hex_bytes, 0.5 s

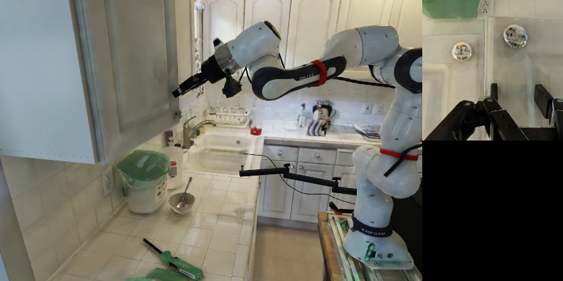R -104 138 875, -80 54 24, -29 -1 -96, 44. Camera 730, 0 33 94, 100 0 0

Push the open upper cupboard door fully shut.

77B8028DE7F97FA7F4774
